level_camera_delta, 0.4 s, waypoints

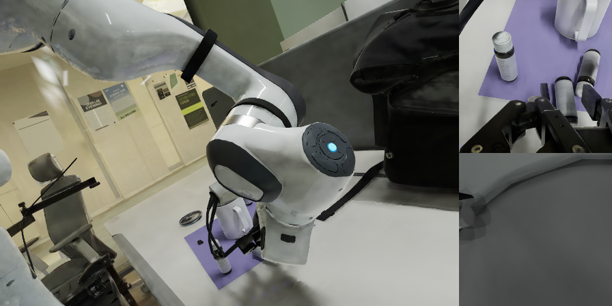R -66 310 553, -42 60 68, 85 0 53, 42. Camera 364, -8 20 98, 92 38 0

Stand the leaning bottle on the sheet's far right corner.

R505525504503500502500
